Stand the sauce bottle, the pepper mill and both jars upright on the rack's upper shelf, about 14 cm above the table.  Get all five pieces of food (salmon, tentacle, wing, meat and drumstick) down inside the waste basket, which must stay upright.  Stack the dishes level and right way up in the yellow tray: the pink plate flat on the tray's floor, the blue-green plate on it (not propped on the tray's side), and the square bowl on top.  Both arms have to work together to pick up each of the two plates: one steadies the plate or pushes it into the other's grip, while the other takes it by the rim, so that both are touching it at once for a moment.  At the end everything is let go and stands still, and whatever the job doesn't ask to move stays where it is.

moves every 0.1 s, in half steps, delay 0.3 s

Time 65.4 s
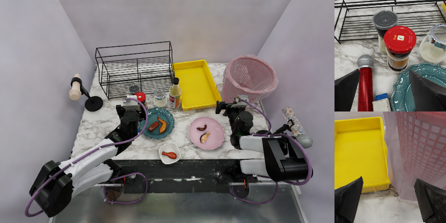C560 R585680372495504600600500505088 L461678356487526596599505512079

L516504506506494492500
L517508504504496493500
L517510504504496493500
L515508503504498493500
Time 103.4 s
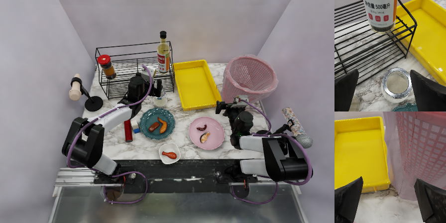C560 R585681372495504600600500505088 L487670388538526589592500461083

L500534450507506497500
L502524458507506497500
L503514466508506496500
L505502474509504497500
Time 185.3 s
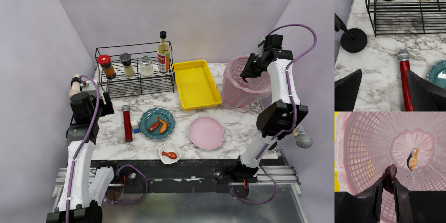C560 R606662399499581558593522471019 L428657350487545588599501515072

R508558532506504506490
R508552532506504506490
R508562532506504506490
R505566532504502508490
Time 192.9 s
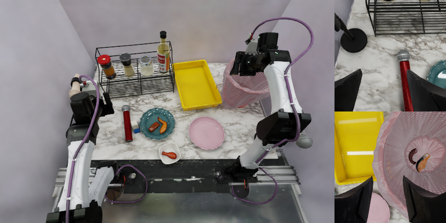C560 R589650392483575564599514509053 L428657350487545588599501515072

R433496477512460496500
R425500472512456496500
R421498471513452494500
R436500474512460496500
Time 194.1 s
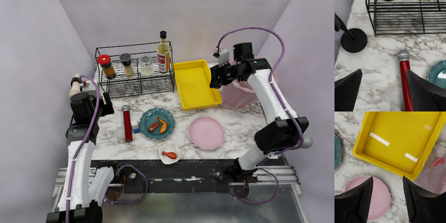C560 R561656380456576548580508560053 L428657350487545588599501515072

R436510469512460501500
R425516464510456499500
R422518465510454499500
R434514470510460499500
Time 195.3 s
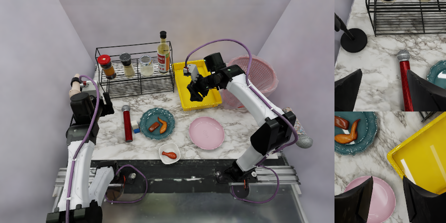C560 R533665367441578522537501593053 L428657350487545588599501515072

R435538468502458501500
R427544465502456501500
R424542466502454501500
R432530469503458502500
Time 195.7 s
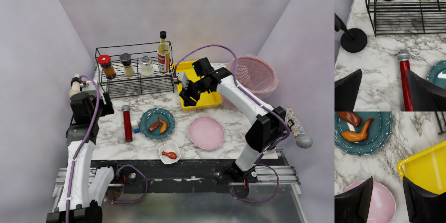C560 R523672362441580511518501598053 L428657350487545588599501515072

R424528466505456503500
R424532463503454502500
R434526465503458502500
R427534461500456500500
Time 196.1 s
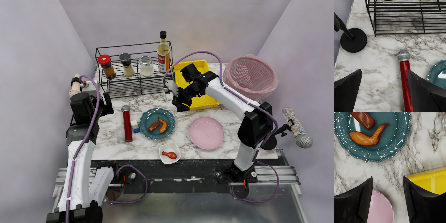C560 R515679358442581500501501600053 L428657350487545588599501515072

R429540455498454499500
R439532459497458501500
R435538454496456499500
R435540449497454498500
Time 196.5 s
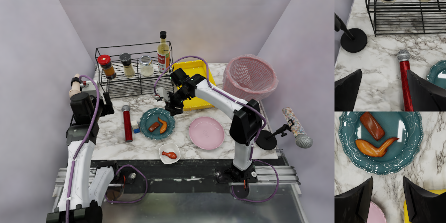C560 R505684355444583491482499598053 L428657350487545588599501515072

R442530457496458499500
R446532452496460499500
R456530451494464498500
R461524457494466498500
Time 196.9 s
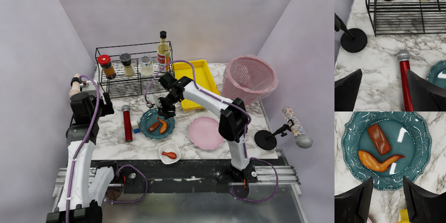C560 R495690351449584482464498593053 L428657350487545588599501515072

R463522461494470498500
R474516463493476500500
R481516463491480499500
R485512466491482499500
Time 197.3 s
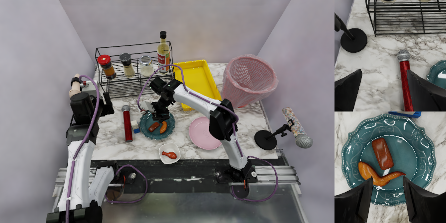C560 R488694348453585475451498587053 L428657350487545588599501515072

R481510468493482500500
R482512466493482500500
R483514464491482499500
R482514466491484499500
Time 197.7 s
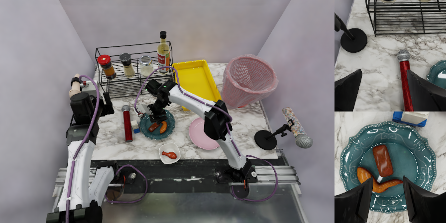C560 R485696347455585473446499584053 L428657350487545588599501515072

R487510469491486499500
R494508469491488499500
R497504472492490502500
R496502473492492502500
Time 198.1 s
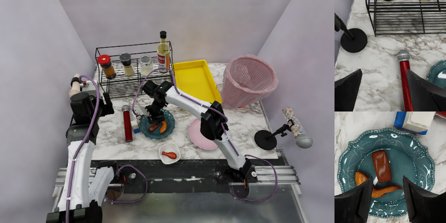C560 R483697346457585471442499581053 L428657350487545588599501515072

R495502475492494502500
R498502474492494502500
R497502476492494502500
R499502483494496501500
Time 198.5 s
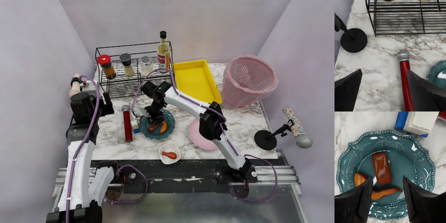C560 R483697345458585470441499580053 L428657350487545588599501515072

R503504488
R504506493
R506504499
R502500501
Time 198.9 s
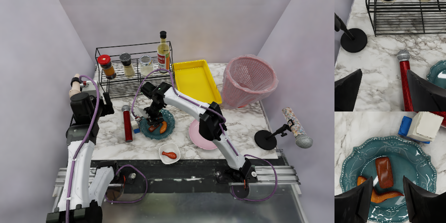C560 R482697342457584466439500579053 L428657350487545588599501515072

R501496503
R501496503
R501496503
R501496503
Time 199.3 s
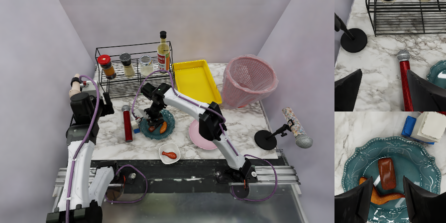C560 R482698342458584465439502579053 L428657350487545588599501515072

R501494503
R501494503
R501494503
R501494503
R501494503
R501494503
R501494503
R499494502
R499496502
R499496502
R502508501
R506520499
R507532500
R502536504
R494532508505500503500
R492522512506500506500
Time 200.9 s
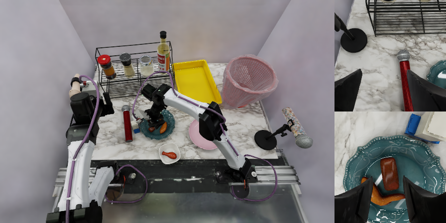C560 R484701340460584464439505579053 L428657350487545588599501515072

R491516513506500506500
R493518510504500505500
R493518510505500503500
R493520510
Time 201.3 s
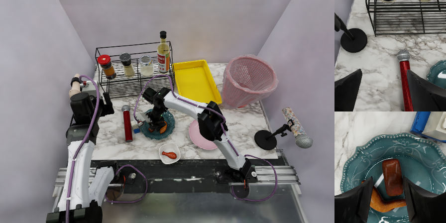C560 R485706340460584464439505579053 L428657350487545588599501515072

R496522509
R496520509
R497516508
R497512508
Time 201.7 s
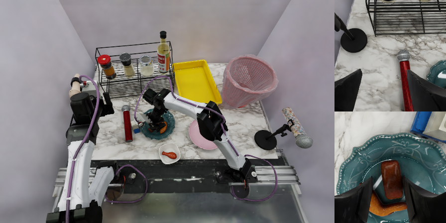C560 R484708340460584464439504579053 L428657350487545588599501515072

R498512506
R498512506
R498512506
R498510506
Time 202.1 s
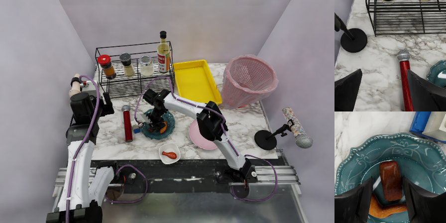C560 R484708340459584464439503579053 L428657350487545588599501515072

R501510506
R502510504
R503510502
R503510502
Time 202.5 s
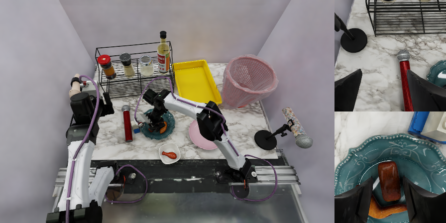C560 R483708341458584465438502579053 L428657350487545588599501515072

R504510501
R504510501
R504506501499500497493
R504502501499500497493
R504502501499500497460
R506502499497500498460
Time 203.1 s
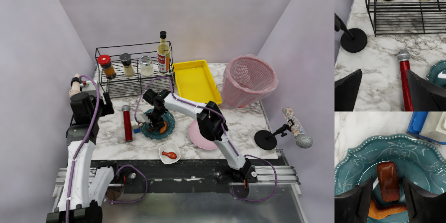C560 R483708341458584466438501579052 L428657350487545588599501515072

R507502497497500498462
R505502496497500498469
R504502493497500498469
R504502493497500498469
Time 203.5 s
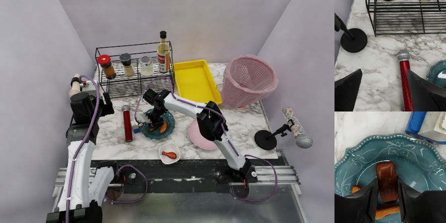C560 R483709341458584466438500579032 L428657350487545588599501515072

R506480494
R505458496
R513416502498506499490
R523376508500512500490
R539374521502524504490
R561378531503536507490
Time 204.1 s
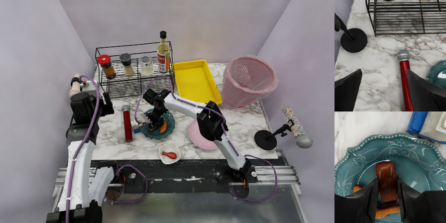C560 R484707341459584465438503578032 L428657350487545588599501515072

R563394532504538508490
R569412534504542508490
R562428537506544509490
R550446533507540507490
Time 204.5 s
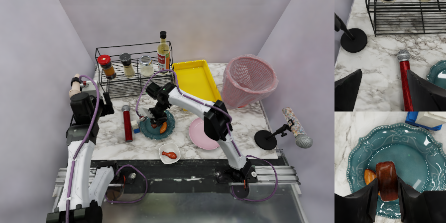C560 R492694343456585469447504585032 L428657350487545588599501515072

R548442537508542510490
R548434544511542512490
R544438542509540511490
R551432546509542511490
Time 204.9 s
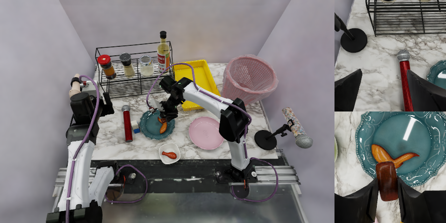C560 R503689347452585478464504593032 L428657350487545588599501515072

R553432547511544512490
R548442540511538509490
R554440538511540509490
R556436545511542509490
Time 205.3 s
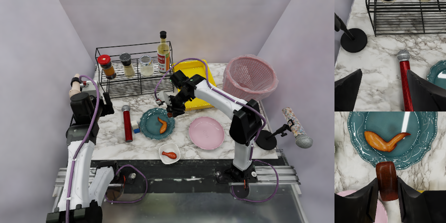C560 R512683352447584489482501598032 L428657350487545588599501515072

R551442539509540508490
R556440542509542508490
R559440542511544509490
R552446537511538509490
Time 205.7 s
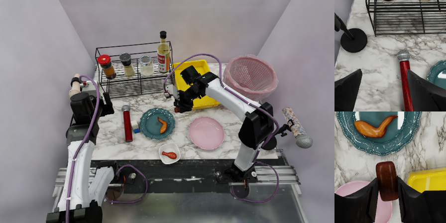C560 R522677357446584501501500600032 L428657350487545588599501515073

R557442541511540509490
R561438546511544509490
R554444541511540509490
R559440542511542509490
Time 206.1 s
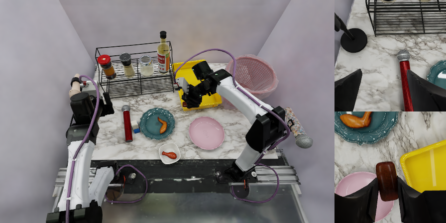C560 R532672361446583512519499598032 L428657350487545588599501515073

R561436541512542508490
R554440538512538508490
R560436543512540508490
R565430543512542508490
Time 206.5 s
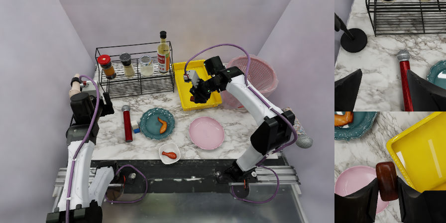C560 R542668366448582523537498593032 L428657350487545588599501515073

R557428541514538507490
R563420542514542507490
R564416541514544507490
R558420539514540507490
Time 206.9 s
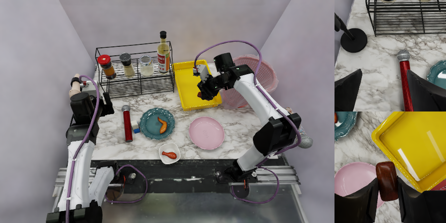C560 R552665371453582532554498584032 L428657350487545588599501515073

R563420540514542507490
R570424540514544507490
R560428536513538506490
R567430540514542504490
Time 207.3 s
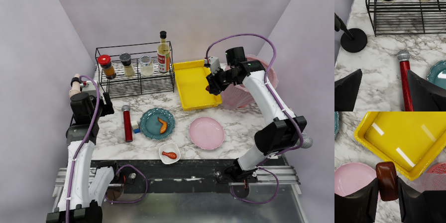C560 R562659376459581542568497573032 L428657350487545588599501515073

R570434542514544504490
R560446540511540505490
R569454544509542504490
R573458549507546504490
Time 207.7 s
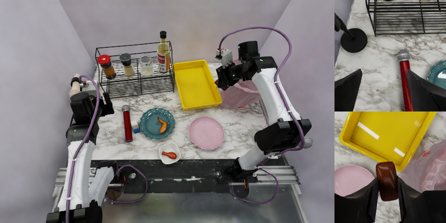C560 R572652380466579551581496559032 L428657350487545588599501515073

R562464544507540504490
R570464547509544504490
R575466546509546504490
R563466542509540504490
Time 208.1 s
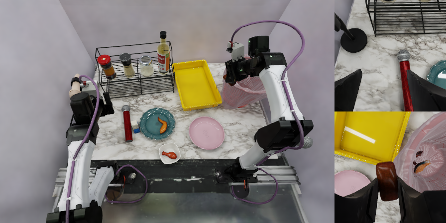C560 R583648385476578558591496542032 L428657350487545588599501515073

R574468547512542503490
R579472548511546505490
R566472542511540502490
R573470549512544503490
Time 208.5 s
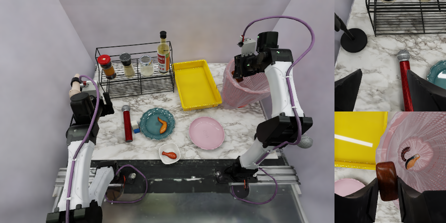C560 R593647389486578561597497525032 L428657350487545588599501515073

R578474550512546503490
R568474543513540502490
R570490542511542502490
R574506540506544502490
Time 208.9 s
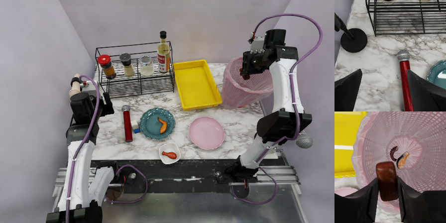C560 R602647393497578563600499507032 L428657350487545588599501515073

R561502541509538501490
R550522536504530501490
R533540527502520501490
R522542524503516499490
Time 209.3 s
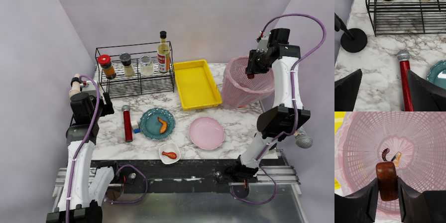C560 R612651397506579561599500490032 L428657350487545588599501515073

R514562522497512501490
R514566522497510501490
R514556526501508498490
R514568526500508500490
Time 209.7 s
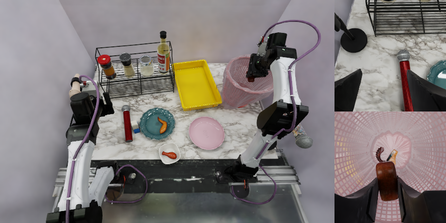C560 R614660396509584554599500484032 L428657350487545588599501515073

R514574526498506499490
R514566526500506500490
R514570526498506499490
R512574525497506501490
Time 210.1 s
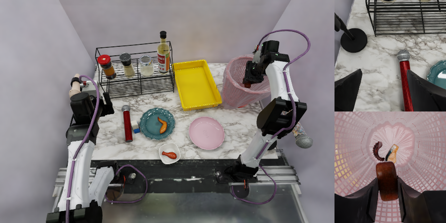C560 R614672395508587548599501483032 L428657350487545588599501515073

R512566525498506499490
R512570522496506499490
R512566522498506499490
R512560522498506499490
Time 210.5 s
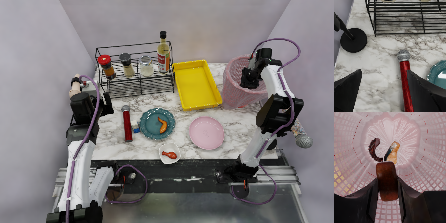C560 R614684394506591542599501483032 L428657350487545588599501515073

R510550521501506498490
R510540524501506498490
R512532522504506498490
R512526522504506498490
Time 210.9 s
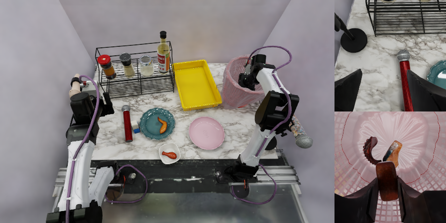C560 R614694394505593536599501483032 L428657350487545588599501515073

R511524519504506498490
R509522518504506498490
R509524518502506497490
R510524517502506497490
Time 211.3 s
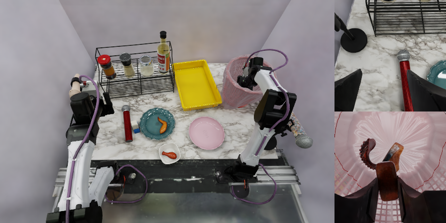C560 R614698394505594534599501483032 L428657350487545588599501515073

R509522518502506497490
R509514518504506498490
R509508518505506496490
R509504518507506497490
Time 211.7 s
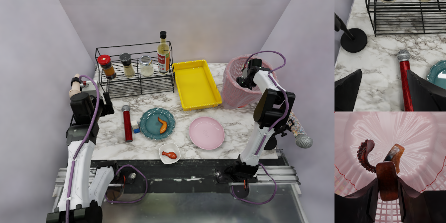C560 R614701394505595532598501483032 L428657350487545588599501515073

R509504518507506497490
R509504518507506497490
R509502518507506497490
R509502516505506496490
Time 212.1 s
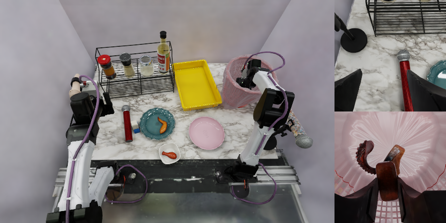C560 R614702394505595532598501483032 L428657350487545588599501515073

R507502512
R504500508
R504498505
R502494504
